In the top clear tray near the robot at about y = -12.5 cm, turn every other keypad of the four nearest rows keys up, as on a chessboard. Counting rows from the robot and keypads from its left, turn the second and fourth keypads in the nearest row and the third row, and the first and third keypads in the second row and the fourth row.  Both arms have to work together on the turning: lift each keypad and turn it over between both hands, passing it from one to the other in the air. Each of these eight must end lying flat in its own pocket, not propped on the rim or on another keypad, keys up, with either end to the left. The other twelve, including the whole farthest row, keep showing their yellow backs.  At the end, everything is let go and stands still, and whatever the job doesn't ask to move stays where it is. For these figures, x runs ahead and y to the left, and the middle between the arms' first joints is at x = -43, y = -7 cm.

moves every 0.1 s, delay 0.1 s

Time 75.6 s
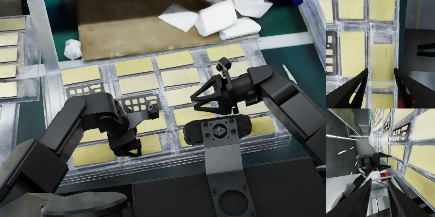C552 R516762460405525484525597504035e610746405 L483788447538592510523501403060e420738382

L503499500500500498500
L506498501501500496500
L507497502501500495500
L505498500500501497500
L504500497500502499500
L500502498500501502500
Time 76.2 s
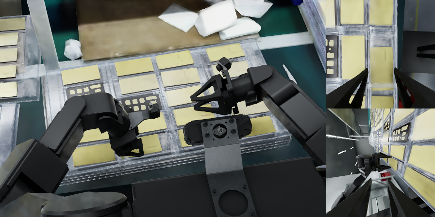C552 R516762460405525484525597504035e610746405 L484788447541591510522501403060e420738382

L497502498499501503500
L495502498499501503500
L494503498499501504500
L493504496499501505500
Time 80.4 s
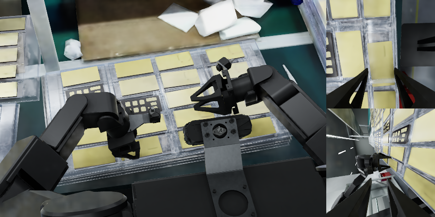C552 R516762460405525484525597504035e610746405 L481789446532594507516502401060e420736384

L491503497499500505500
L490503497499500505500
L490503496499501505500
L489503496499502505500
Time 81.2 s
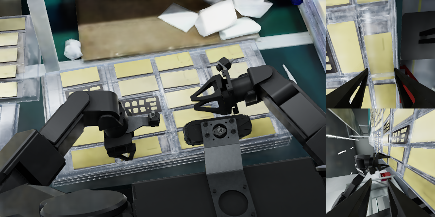C552 R516762460405525484525597504035e610746405 L478789445523597505512502401060e418732386

L499501499
L499501499
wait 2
L509498500500500494500
L518495501501500488500
L513486502502497489500
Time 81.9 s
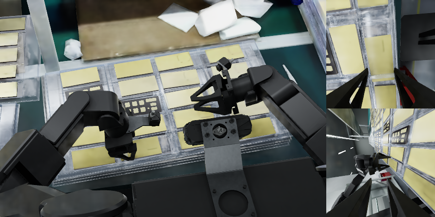C552 R516762460405525484525597504035e610746405 L481788445530595506511502401060e418732385

L506479501502494493500
L502477510504494493500
L500482517505494493500
L499488517503494495500
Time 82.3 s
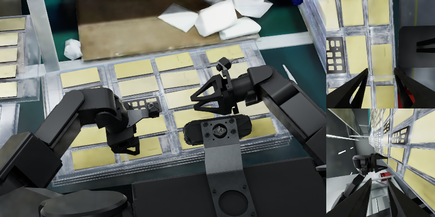C552 R516762460405525484525597504035e610746405 L482781448539591511520504402060e416733384

L499498509502497498500
L500506502
L501507499
L502507498
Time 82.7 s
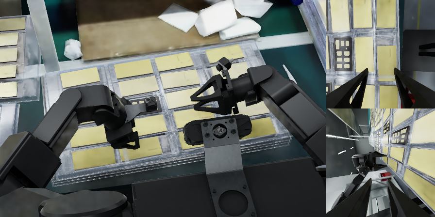C552 R516762460405525484525597504035e610746405 L482782449539591513521505402060e416733383

L502506499
L502506500
L502506499
L502506499
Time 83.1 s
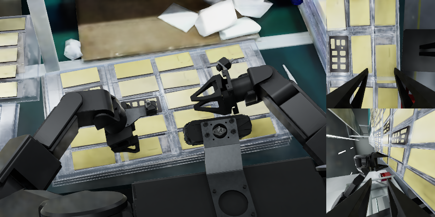C552 R516762460405525484525597504035e610746405 L482785447539591513521505402060e417734382

L502505500
L502502501
L502501501
L502500501
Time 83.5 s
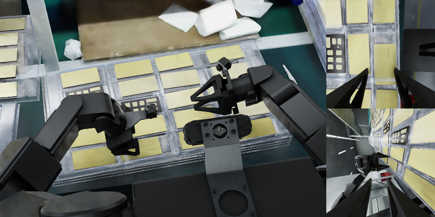C552 R516762460405525484525597504035e610746405 L482786447539591513521505402060e417735382

L502500501
L502500501
hold
hold
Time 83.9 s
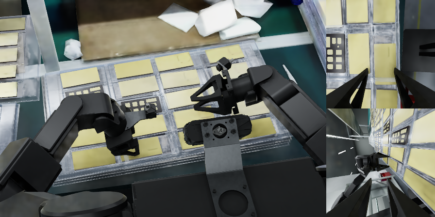C552 R516762460405525484525597504035e610746405 L482786447539591513522505403060e417735382

hold
L503490501499499496500
L505479501499499492500
L512481504500499490500
L516488506500499491500
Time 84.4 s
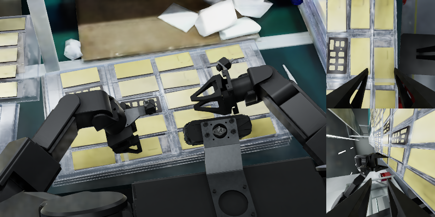C552 R516762460405525484525597504035e610746405 L484782448547588513524501403060e417735382

L516493504499499493500
L513499502500500496500
L507505498
L502509496
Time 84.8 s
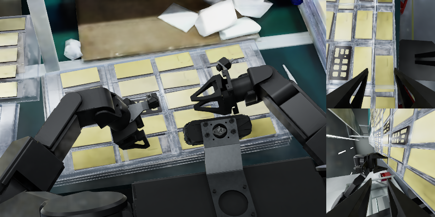C552 R516762460405525484525597504035e610746405 L488782448552584514525500403060e418737382

L501508496
L501505497
L502505498
L502506497
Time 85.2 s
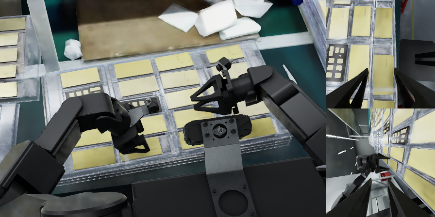C552 R516762460405525484525597504035e610746405 L488784448552584514525500403060e418738381

L502505497
L502504498
L502501500
L502500500
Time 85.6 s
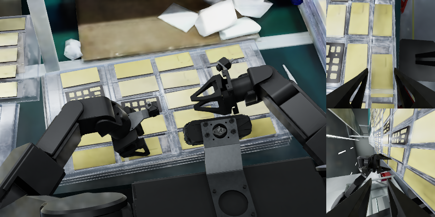C552 R516762460405525484525597504035e610746405 L488786447552585513525500403060e418738380

L502499500
L502499500
L503499500
L502499500
L502499500
hold
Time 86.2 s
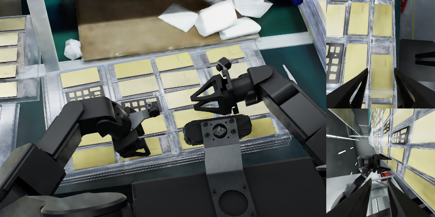C552 R516762460405525484525597504035e610746405 L488786447552584513525500403060e419739380

hold
L498501499499500501500
L496503498499500503500
L496503499
L496502499499500503500
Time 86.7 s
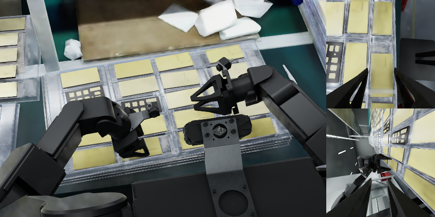C552 R516762460405525484525597504035e610746405 L487786446550586513525500403060e419739380

L494503498499500504500
L493502499499500504500
L492503498499500505500
L492504497499501505500
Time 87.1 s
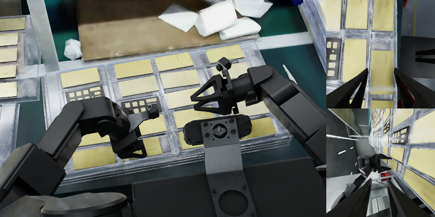C552 R516762460405525483525597504035e610746405 L486788446546588512526499404060e419738380

L491504497499501505500
L491504496499502506500
L491504495498502506500
L500500500500500500500
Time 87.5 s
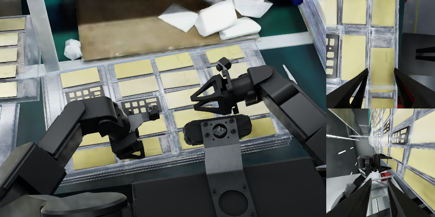C552 R516762460405525483525597504035e610746405 L485788446541590511525500403060e419738381

L500500500500500500500
L496500499
L495500500
L496501499
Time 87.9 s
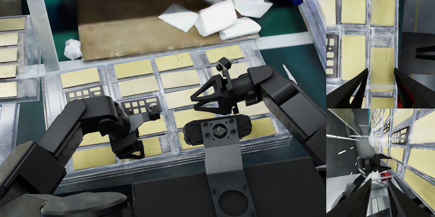C552 R516762460405525483525597504035e610746405 L485788446541590511525500403060e419738381

L496501499
L499499500500500499500
L502498501501500497500
L504498501501500497500
L500499499500501499500
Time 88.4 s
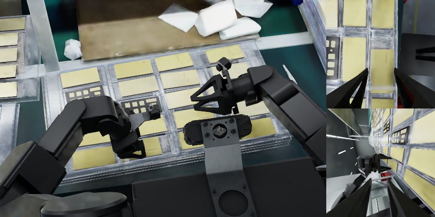C552 R516762460405525483525597504035e610746405 L486788446544589511525500403060e419738381

L499500497500502500500
L496502498500501502500
L493502498499501504500
L492502498499501504500
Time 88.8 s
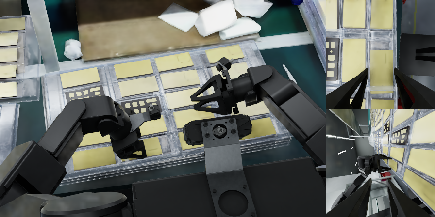C552 R516762460405525483525597504035e610746405 L485788446543590511524500403060e419737381

L492503497499501505500
L491505496498501506500
L500500500500500500500
L500500500500500500500
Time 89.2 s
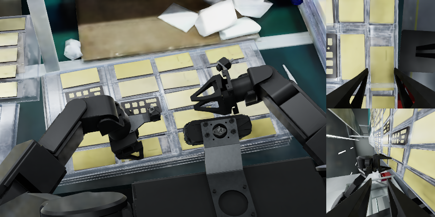C552 R516762460405525483525597504035e610746405 L484788445540591510523500403060e419737382

L497500500
L497500500
L498501499
L498501499
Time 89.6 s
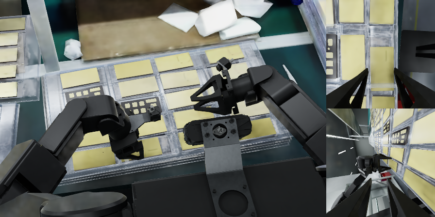C552 R516762460405525483525597504035e610746405 L485788446540591510523500403060e419737382

L501499500500500499500
L504498500501500497500
L503499499500501498500
L501499498500502500500
L498500499500502501500
L495502497499501503500
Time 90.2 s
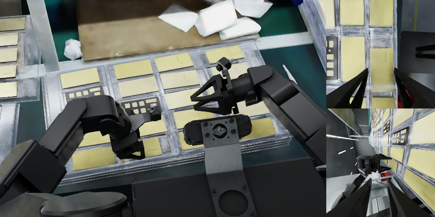C552 R516762460405525483525597504035e610746405 L485788445541591509522500402060e419737382

L493504497499501505500
L492504497499501505500
L493503497499500504500
L492503497499500504500
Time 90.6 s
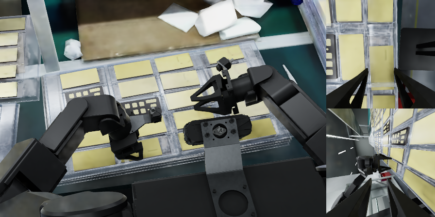C552 R516762460405525483525597504035e610746405 L483788445536593508521501402060e419736383

L490503497499500505500
L500500500500500500500
L500500500500500500500
L498501500
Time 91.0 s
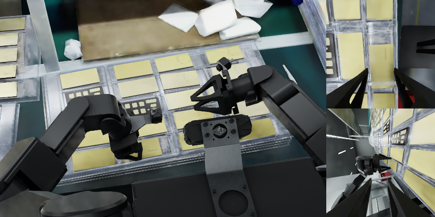C552 R516762460405525483525597504035e610746405 L483788445534594508520501402060e419736383

hold
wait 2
L502500500500500498500
L505498500501500496500
L503498501
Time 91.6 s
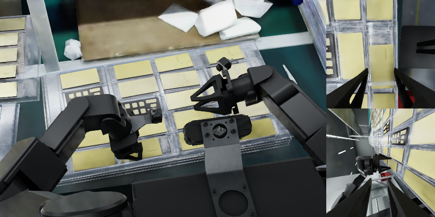C552 R516762460405525483525597504035e610746405 L484788445536593508520501402060e419736383

L501500499500501499500
L501500497
L498501498499501502500
L495502498499501503500
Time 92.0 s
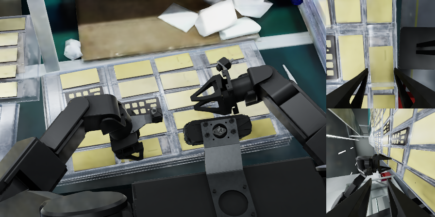C552 R516762460405525483525597504035e610746405 L484788445535593508520501402060e419736383

L494502498499501504500
L494503497499501504500
L500500500500500500500
L500500500500500500500
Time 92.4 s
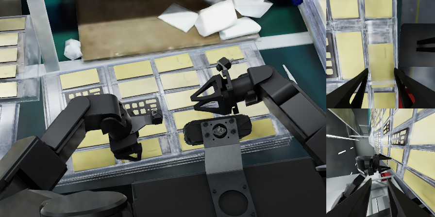C552 R516762460405525483525597504035e610746405 L483789444532594507519501402060e419735384

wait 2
L508497501501500494500
L517493503502500488500
L511487502502498489500
L503483501501497492500
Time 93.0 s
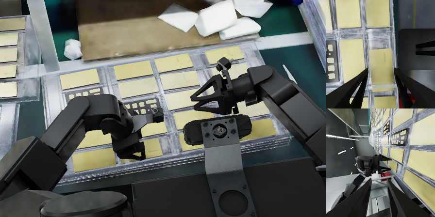C552 R516762460405525483525597504035e610746405 L486787445542591508519500402060e418736383

L503480507502497491500
L502479515503495490500
L498492510502496494500
L496503502
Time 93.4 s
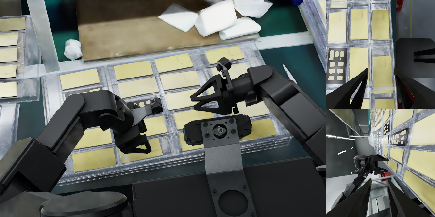C552 R516762460405525483525597504035e610746405 L490780447553584511522500402060e418737382

L496508499
L497508498
L497507498
L497507499
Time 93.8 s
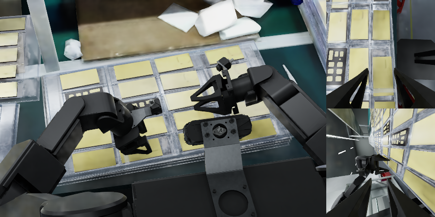C552 R516762460405525483525597504035e610746405 L489783446552585512522500402060e418737381

L497507499
L497507499
L497505500
L498503500
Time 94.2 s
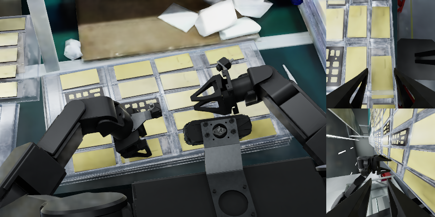C552 R516762460405525483525597504035e610746405 L489785445552585512522500403060e419738380

L497501501
L497501502
L498500502
L497500502
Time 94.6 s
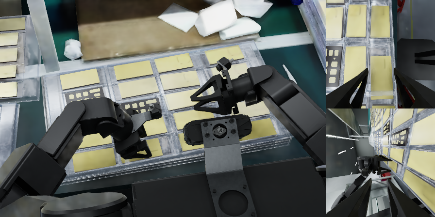C552 R516762460405525483525597504035e610746405 L489786446552585512523500403060e419738380

hold
hold
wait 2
L497502500499500502500
L494504499499499504500
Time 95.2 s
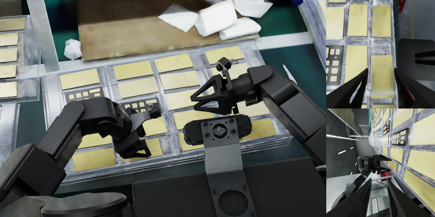C552 R516762460405525483525597504035e610746405 L488786446551585512523500403060e419739380

L496502499
L496501498499501503500
L494503498499501504500
L493502499499500504500
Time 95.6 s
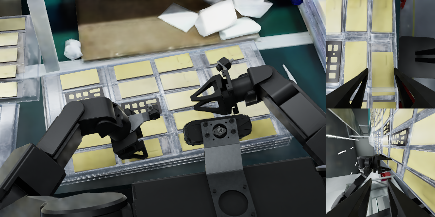C552 R516762460405525483525597504035e610746405 L487787445548587512524500403060e418739380

L492503497499500505500
L494502498499501503500
L494501498499501503500
L491503498499500505500
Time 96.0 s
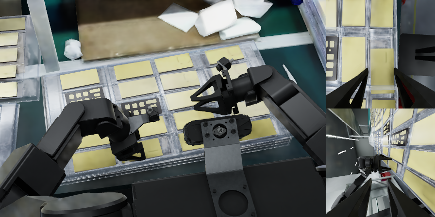C552 R516762460405525483525597504035e610746405 L485788445543590510524500403060e418738380

L500500500500500500500
L500500500500500500500
hold
hold
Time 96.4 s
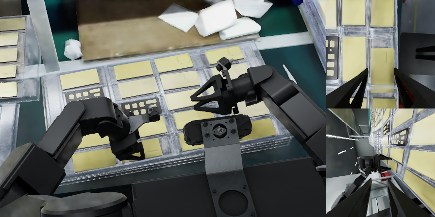C552 R516762460405525483525597504035e610746405 L485788445543590511524500403060e418738380

hold
hold
hold
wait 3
L498500501
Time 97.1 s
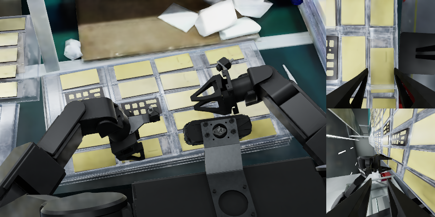C552 R516762460405525483525597504035e610746405 L485788445543590510523500403060e418738381

L498500504
L498500505
L498500507
L499500507
L501499508
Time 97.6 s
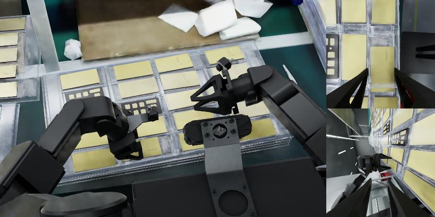C552 R516762460405525483525597504035e610746405 L483789446542590510523499403060e418737381

L502497509
L501497510
L501497509
L503497507
